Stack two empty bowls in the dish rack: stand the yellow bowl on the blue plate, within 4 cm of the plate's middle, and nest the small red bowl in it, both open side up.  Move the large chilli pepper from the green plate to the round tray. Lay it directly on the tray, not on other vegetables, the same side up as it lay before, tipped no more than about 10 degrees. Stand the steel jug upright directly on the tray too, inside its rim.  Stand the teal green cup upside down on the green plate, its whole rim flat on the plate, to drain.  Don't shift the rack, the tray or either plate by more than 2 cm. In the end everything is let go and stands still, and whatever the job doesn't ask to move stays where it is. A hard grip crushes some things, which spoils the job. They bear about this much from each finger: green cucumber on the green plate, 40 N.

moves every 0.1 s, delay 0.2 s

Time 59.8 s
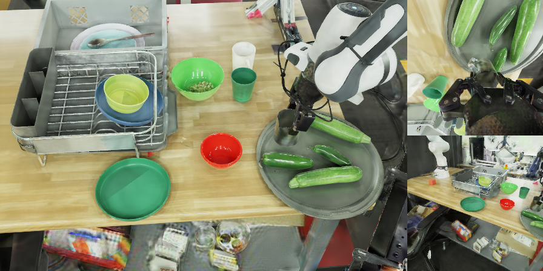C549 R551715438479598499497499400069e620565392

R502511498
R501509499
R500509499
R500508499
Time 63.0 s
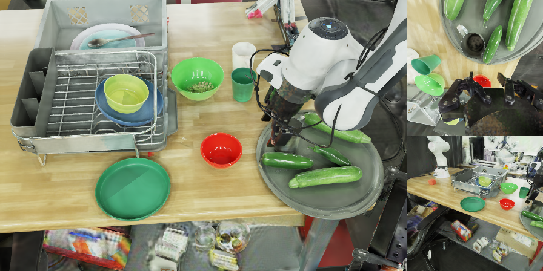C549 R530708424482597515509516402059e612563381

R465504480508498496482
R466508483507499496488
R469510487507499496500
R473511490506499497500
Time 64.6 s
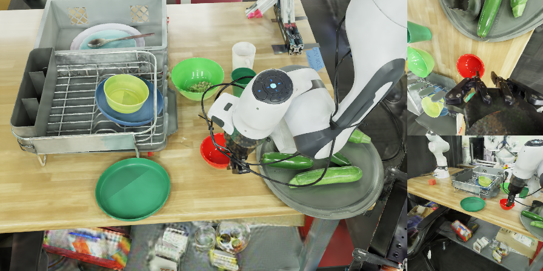C549 R509717413486595528516530406038e594572378

R500497501
R500498501
R501498500
R501498500
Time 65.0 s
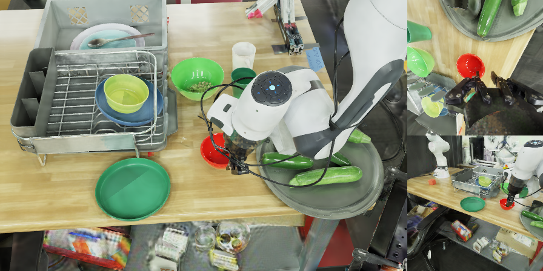C549 R509717413486595528516530406038e593572378

hold
hold
hold
hold
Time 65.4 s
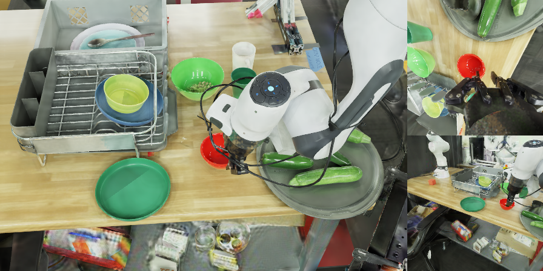C549 R509717413486595529515531406038e593572378

hold
hold
hold
hold
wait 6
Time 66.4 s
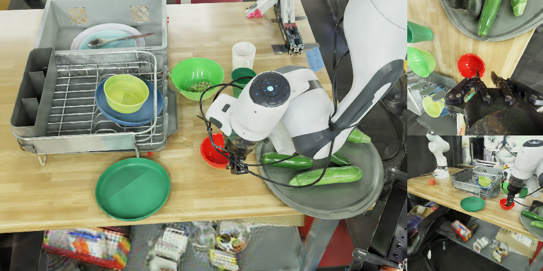C549 R509717413486595529516531406038e593572378

hold
R501511501
R501521503
R500527505
R497531507
R493525505
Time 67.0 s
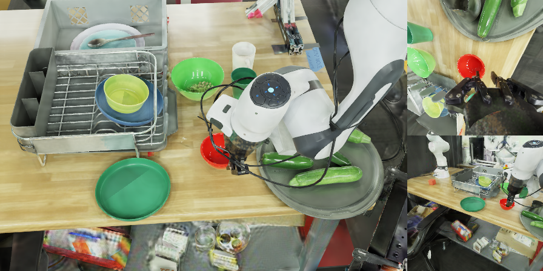C549 R511719414488595530515531406038e592573378

R490518503
R489512502
R489509501
R490507501500499502462
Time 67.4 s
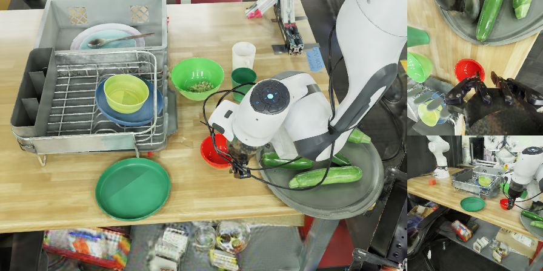C549 R511723415488595529515531406038e590575379

R491508501500499502462
R493508501500499501465
R495507501500499500475
R497504501500499500485
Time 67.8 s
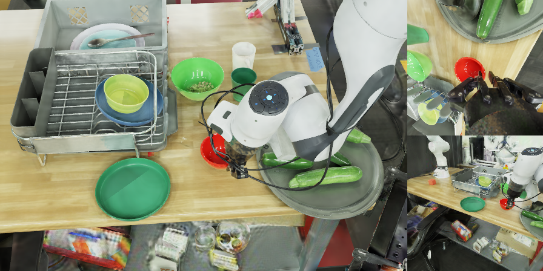C549 R510724415487595529515531406015e589576379

R498501501500500500495
hold
hold
hold
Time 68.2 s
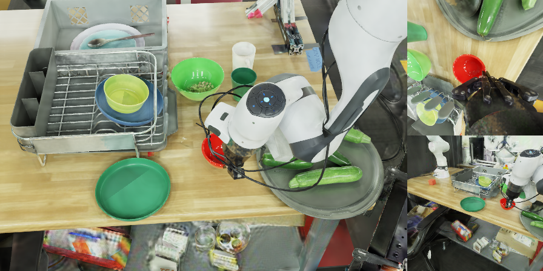C549 R508725415487595529516531406004e588577379

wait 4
R503494499
R505487498
R505471498
R505456498
R507457498
R510465499
R513477498
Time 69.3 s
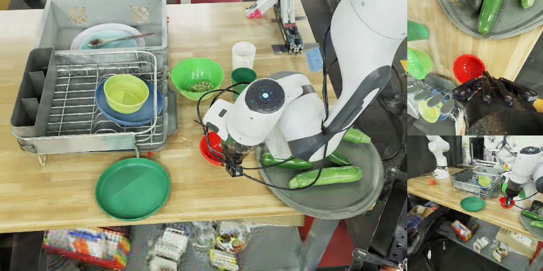C549 R506719415486595529515531406004e590575379

R514486497
R512490497
R511490498
R508489499
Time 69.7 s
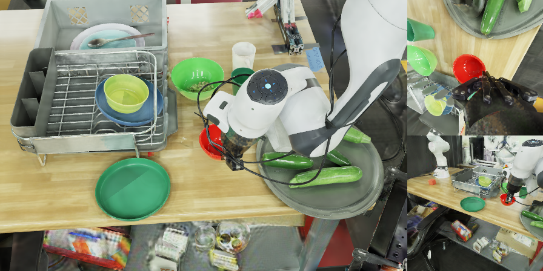C549 R508716415486595529515531406004e593572378

R506490500
R504494500
R502498499
R500501499
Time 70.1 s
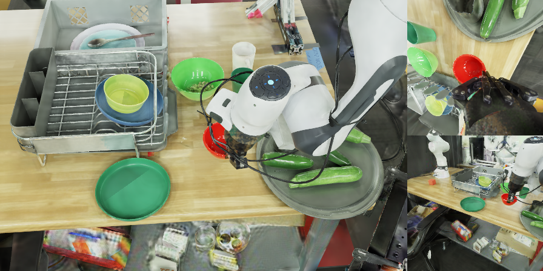C549 R510713415487595529516531406004e596570378

R498502500
R497502501
R497502501
R497502501
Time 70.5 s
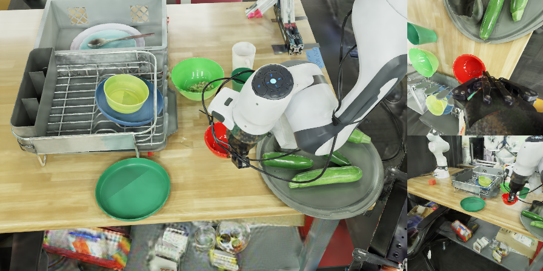C549 R510713415487595529515531406004e596570377

R497502501
R497502501
R497502501
R497502501
R497502501
R498502501
R498502500
R499502500
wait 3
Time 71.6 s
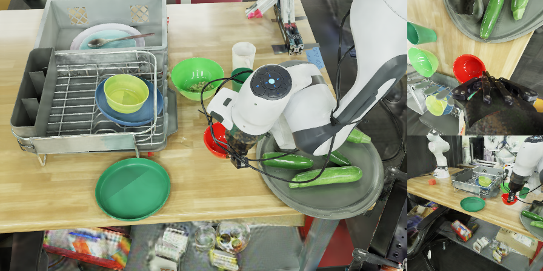C549 R510714415487595529515531406004e596570378

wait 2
R498484501499500501497
R496468502
R485449509498501503497
R478433516498502504497
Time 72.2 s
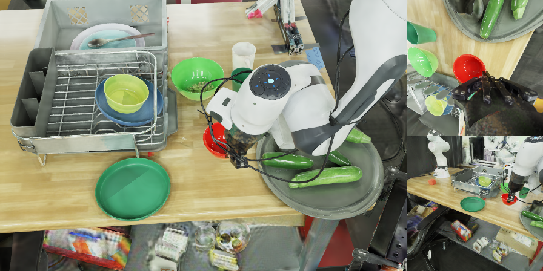C549 R508711415486595528515530406004e598569377

R467431524498502504497
R460435529498502504497
R460450528498502503497
R461465526498501502497
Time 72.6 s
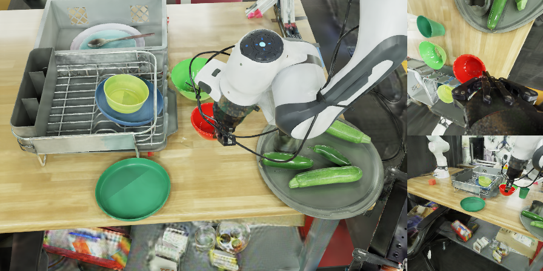C549 R499694421482595526511528405004e601567377

R462476524498501502497
R469487518
R467492519497501501497
R464493521497501501497
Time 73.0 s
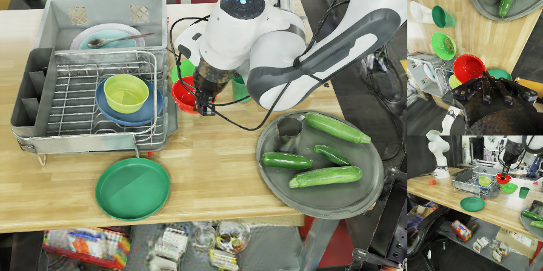C549 R488683428479594526509528404004e601567379

R459491524497502502497
R464493521498501502497
R462496522498501502497
R460498522497501502497
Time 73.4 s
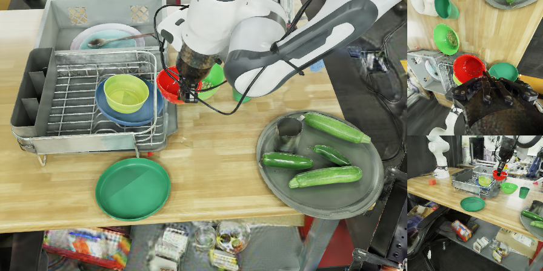C549 R479680434478594524507526404004e596572382

R456499525497501502497
R463500521497501501497
R461505522497501502497
R459508523497501502497
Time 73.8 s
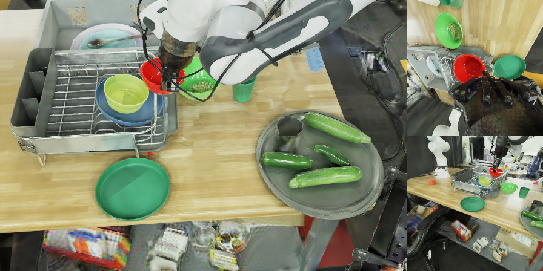C549 R469678440476594523505525403004e590578386

R454511525497501502497
R461510521497501502497
R461519519497501502497
R462526517498501502497
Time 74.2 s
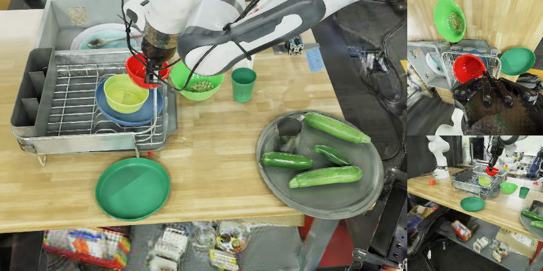C549 R459680447474594522503523403004e584587391

R461532517498501503497
R467528513498501502497
R474530509
R480528505
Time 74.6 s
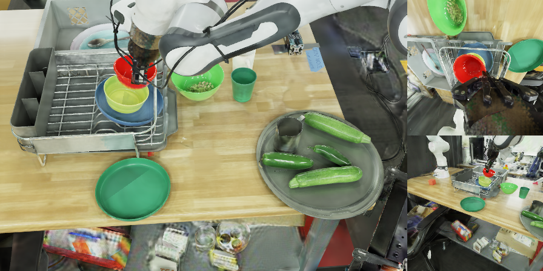C549 R451687452472594520501521402004e578598395

R484526502500500501497
R487523501
R490516501
R491512502
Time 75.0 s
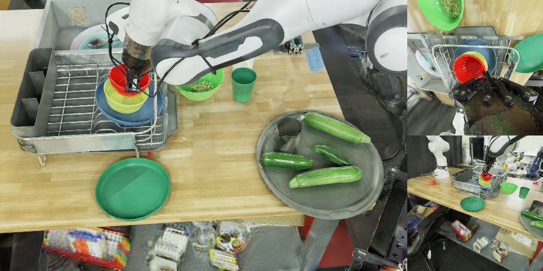C549 R447695453472594519501519402004e574606396

R492510502
R492510502
R493511501
R493509501
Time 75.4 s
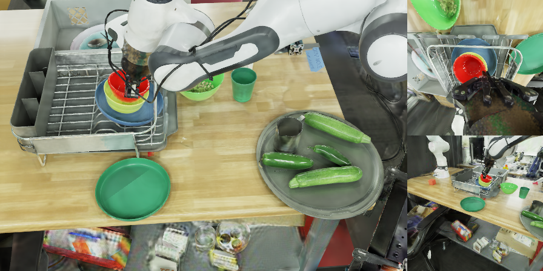C549 R447699453472594518500519402004e573610397

R493509502
R493509502
R493508503
R494506503
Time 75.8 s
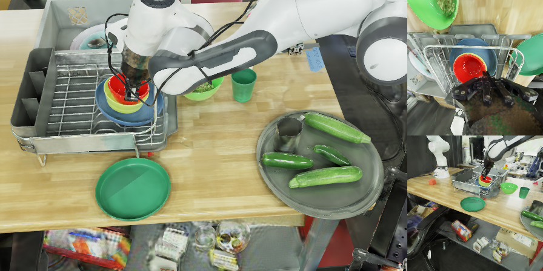C549 R446701452472594518500519402004e572611397

R494504503
R495502502
R495501502
R495501502
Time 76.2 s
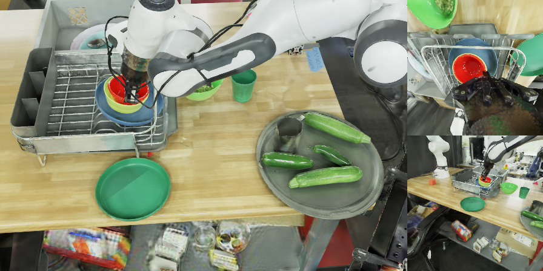C549 R446702452472594518500518402004e572612397

R496501502
R497501501
R498501501
hold
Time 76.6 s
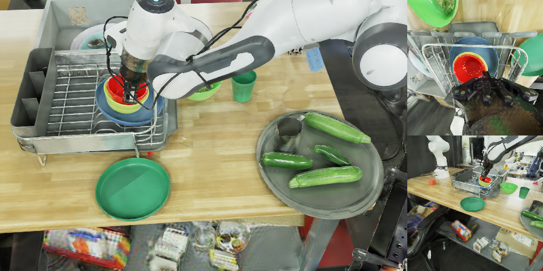C549 R445703453471594519501521402004e571613396

hold
hold
hold
hold
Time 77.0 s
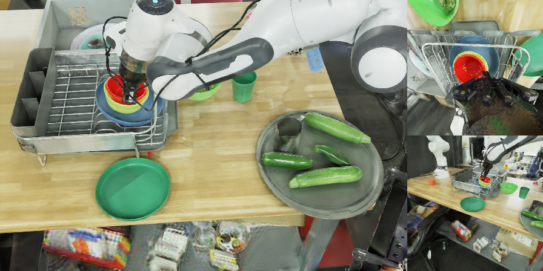C549 R444703453471594520501521402004e571613396

hold
R501500499499500500517
R501499499499500500517
R501499500499500500516
R501499500499500500506
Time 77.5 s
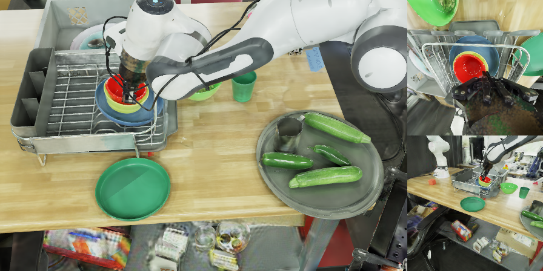C549 R444703453471594520500521402014e571613396

R505486499499500499500
R509473499500499498500
R522468504499498493500
R536468509499497488500
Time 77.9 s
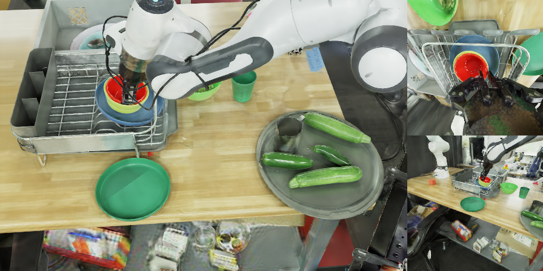C549 R444701453470593520500521402021e571612396

R546472513498497485500
R551481516498496484500
R554489516498496484500
R554495516498496484500
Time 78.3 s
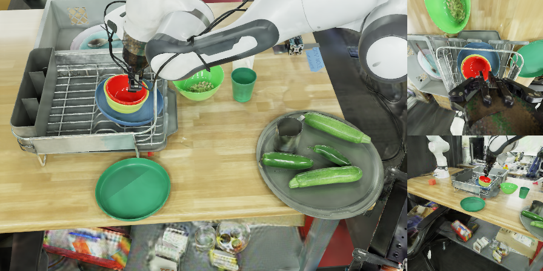C549 R453693458480596519505520402021e574608397

R555499516498496484521
R555501516499496483521
R556501517499496483519
R556503518500496483532
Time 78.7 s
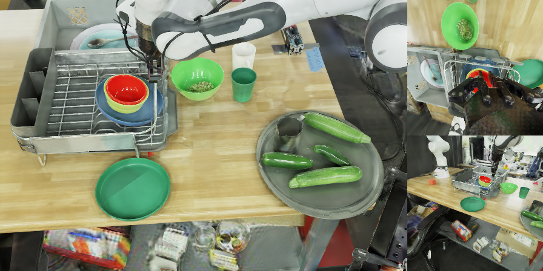C549 R466693464493598516512517402033e576605399

R555503520500496483523
R555504522501496483523
R555506522502495482536
R553507523502495482527
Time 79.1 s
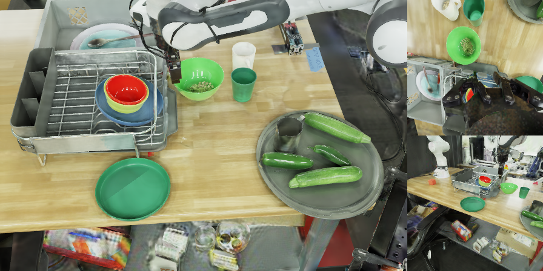C549 R480695469507599513518512402061e578605401

R552509523502496483523
R550513523502496483517
R549517523502496483507
R548520523501496483500
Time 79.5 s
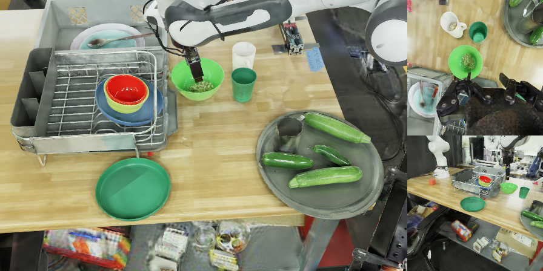C549 R494698475522597514525508403088e578606402

R544522522501496484500
R539520521502496485500
R532517519502497487500
R526513516502497489500
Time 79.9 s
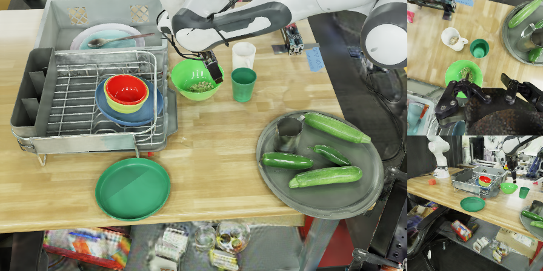C549 R507705479535593514529503404088e578609404

R520509514502498491500
R516506512503498493500
R514505511503499494500
R513504510503499495500
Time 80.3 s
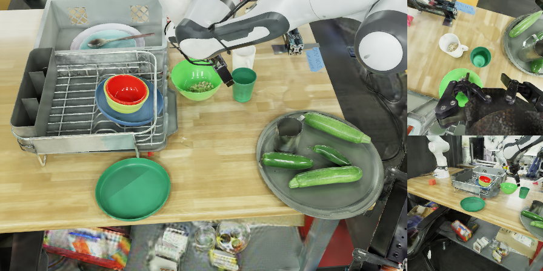C549 R513710482542590514532500405088e578612405

R512504509503499495500
R512504509503499495500
R512504509502499495500
R512503509502499495500
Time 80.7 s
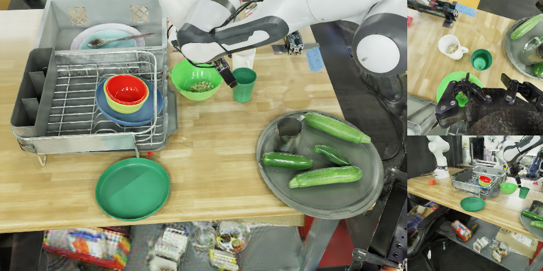C549 R515712483544588515533499406088e577614406

R510501508503500496500
R508499508503500497500
R506497507503500497500
R506497506503500497500
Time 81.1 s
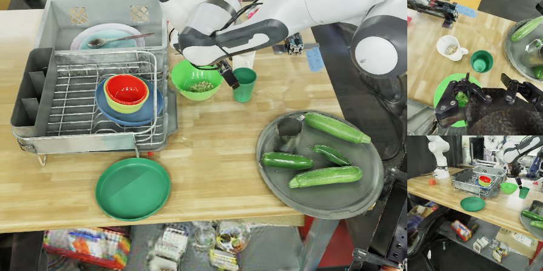C549 R516714483545588515533498406088e577614406

R506497506503500497500
R506497506503500497500
R504498505
R503499503
hold
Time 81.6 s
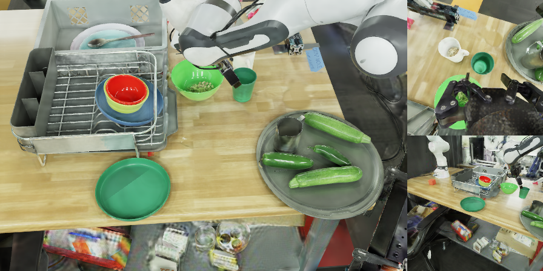C549 R518713485547586517534499406088e577615406

hold
hold
hold
hold
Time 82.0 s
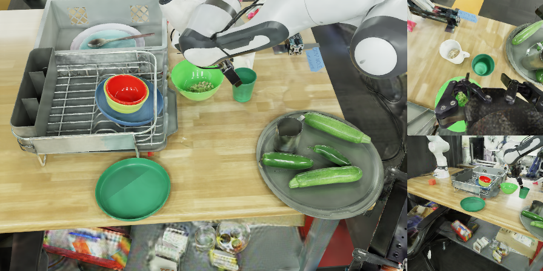C549 R518713485548586517534500406088e577615406

hold
R503505502
R508511505
R514516508
R518519510
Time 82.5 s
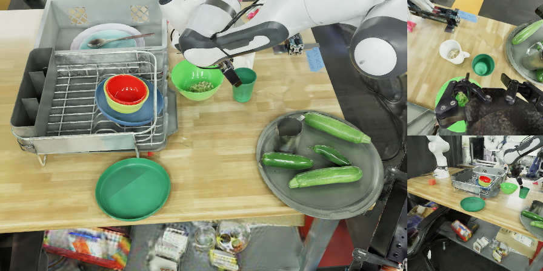C549 R518713485548586517533500406088e577615406

R519520510
R520519509
R521518507
R521517506
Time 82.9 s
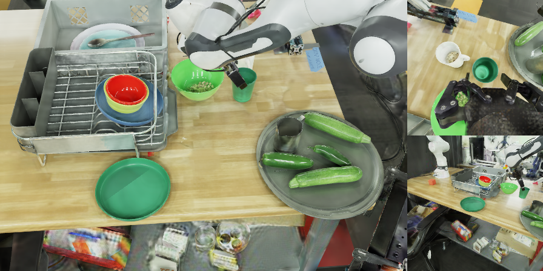C549 R524720489549586516532499405088e579616408

R516511504
R511504501
R507499500
R504497499
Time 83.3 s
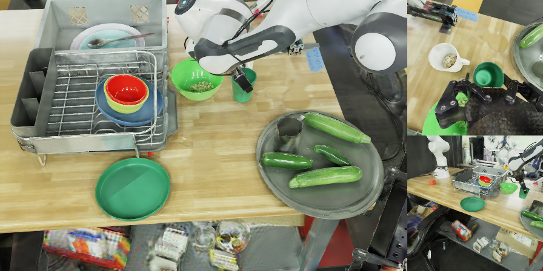C549 R528724490549586516532499405088e580616410

R504496499500499502460
R504496499500499502460
R506497498500499501460
R508499496499500500460
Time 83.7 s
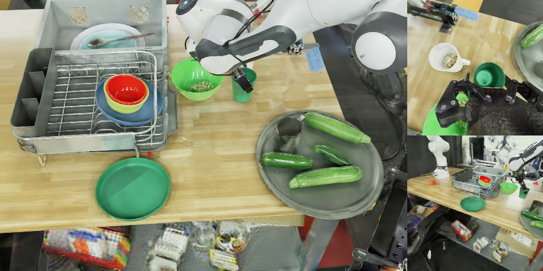C549 R527723491547587517533501406076e580615410

R508502495499500499460
R505504495499500499460
R502504496
R500503498
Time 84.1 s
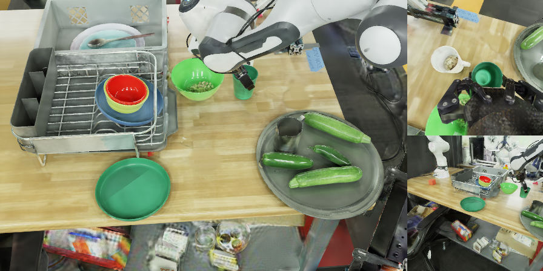C549 R529722490547586517534500406076e581612409

hold
R498499501
R500492499
R501486497
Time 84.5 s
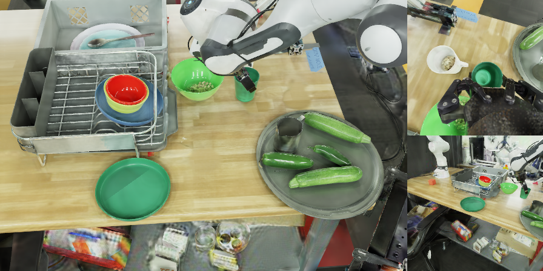C549 R529723489548586517534500406076e581612409

R502471496
R502459496
R502465496
R504476494
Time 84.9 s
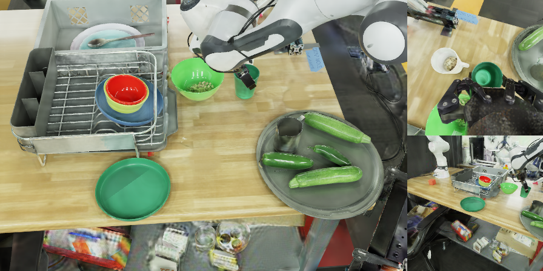C549 R529718490547587518534501406076e582609409

R504490493
R504499492497500498490
R503502493497500498490
R502501494
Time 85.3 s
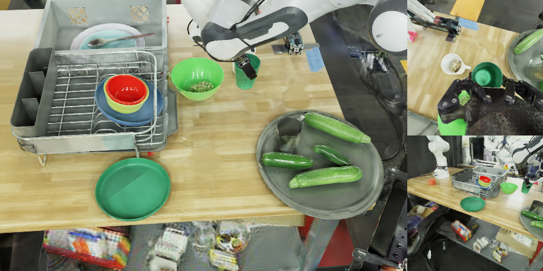C549 R529711490546587518533502406076e583604407

R500500496
R498500497
R498500499
R498500500
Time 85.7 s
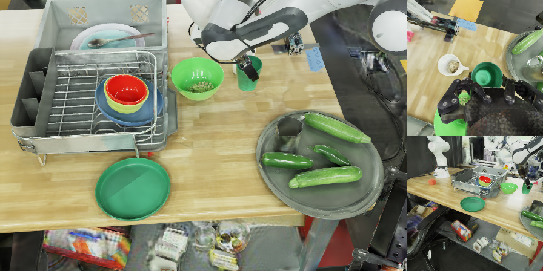C549 R530712488548586517533500406076e583604407

R498499501
R498499502
R498500502
R498501502
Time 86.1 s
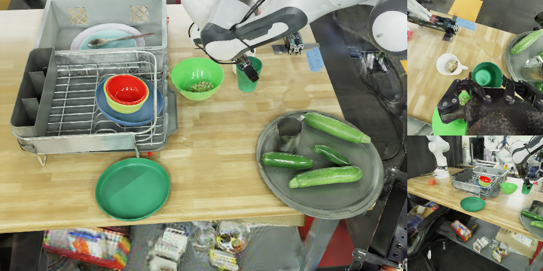C549 R530712488548586516533499406076e583604407

R499502501
R499502501
R499503501
R499503501
R499502501
hold
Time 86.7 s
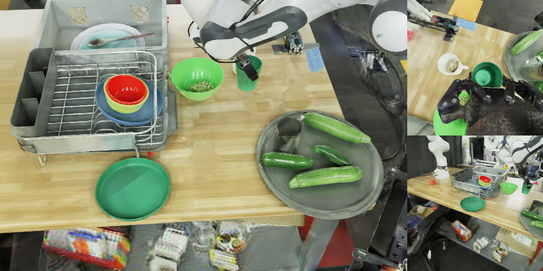C549 R530712489548586516533499406076e583605407

hold
hold
hold
hold
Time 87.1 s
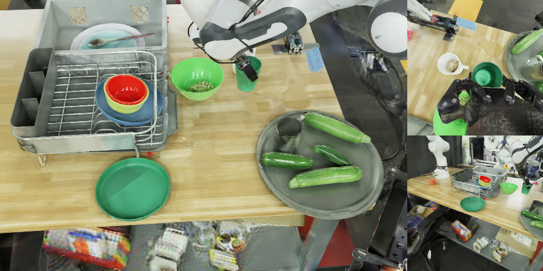C549 R529712489548586516533499406076e583604407

hold
R499489496502503503490
R498479492505507507490
R495473483508513511490
R494471473510516515490
R495475463511518517490
R497480456512519517490
